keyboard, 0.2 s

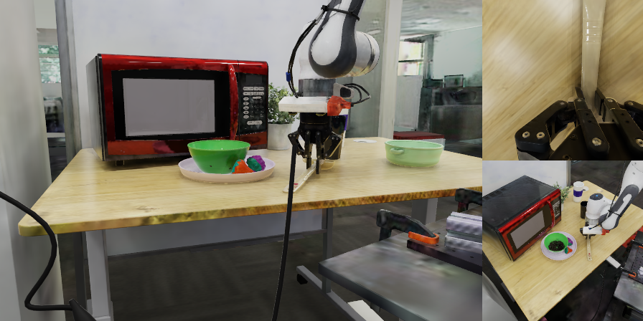R 181 201 897, 0 100 0, -89 0 46, 20. Camera 219, 0 20 98, 100 0 0

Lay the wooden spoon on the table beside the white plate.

> a2 r34 q3 x20
